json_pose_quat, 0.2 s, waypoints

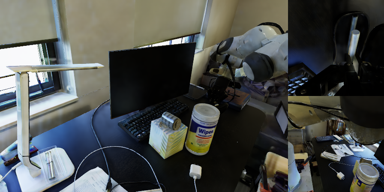R 447 -485 72, 2 51 -86, -89 40 21, 10. Camera 235 516 616, 50 -72 -48, -80 -60 7
{"arm": {"position": [0.447, -0.485, 0.072], "rotation": [0.147, -0.505, 0.822, 0.218], "gripper": 0.010}}

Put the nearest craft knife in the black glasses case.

{"arm": {"position": [0.447, -0.486, 0.071], "rotation": [0.143, -0.507, 0.822, 0.214], "gripper": 0.000}}
